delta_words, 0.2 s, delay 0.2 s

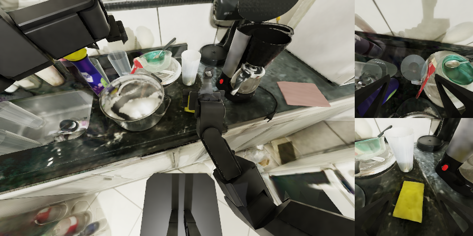R 93 348 316, 3 52 85, 100 1 -4, 99. L -273 241 492, -24 82 52, 91 1 40, 96. Base. Camera 579, 0 86 51, 100 0 0

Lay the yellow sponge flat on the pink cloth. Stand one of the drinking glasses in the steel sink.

R left 1 down 3 away 12 tipnear 1 cw 2 open 1 L left 5 down 12 away 7 tipaway 0 open 1
